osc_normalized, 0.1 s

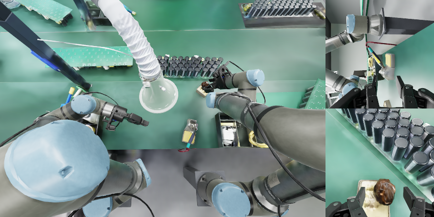R 595 -281 55, 39 42 -82, 73 -68 0, 75. L 321 92 130, -30 -90 -31, 10 29 -95, 40. Camera 164 3 807, 34 0 -94, -1 -100 0

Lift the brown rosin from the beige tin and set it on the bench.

[-0.002, -0.003, 0.004, 0.000, 0.000, 0.000, 0.19, 0.000, 0.000, 0.000, 0.000, 0.000, 0.000, 0.08]
